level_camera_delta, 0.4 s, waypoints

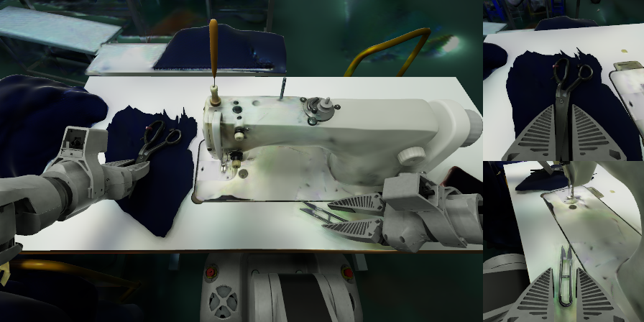R 200 507 161, -57 78 26, 41 0 91, 42. L -247 501 286, 8 77 64, 99 0 -13, 29. Camera 531, 0 86 51, 100 0 0

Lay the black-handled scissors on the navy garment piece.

R502506502500500500501 L500500500500500500471
